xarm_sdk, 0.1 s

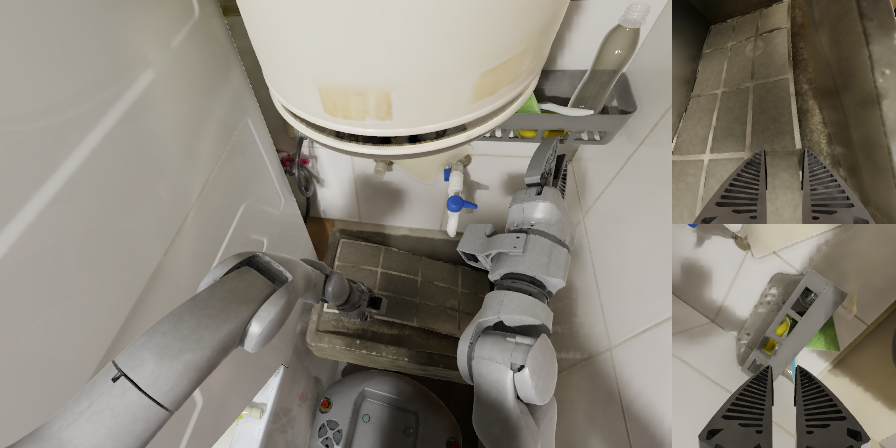R 642 -205 551, 98 -19 -1, 12 57 81, 29. L 535 90 -37, 23 -21 -95, -97 3 -24, 49. Camera 196 -46 978, 50 27 -83, 28 -95 -14
right.set_servo_cartesian([642.3, -205.4, 551.2, 91.0, 35.6, 79.8])
right.set_gripper_position(208)
left.set_servo_cartesian([535.0, 90.0, -36.6, -165.6, -11.3, -94.4])
left.set_gripper_position(345)

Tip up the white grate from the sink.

right.set_servo_cartesian([618.3, -204.3, 494.1, 96.8, 22.0, 86.5])
right.set_gripper_position(215)
left.set_servo_cartesian([535.0, 90.1, -36.6, -165.6, -11.3, -94.4])
left.set_gripper_position(343)
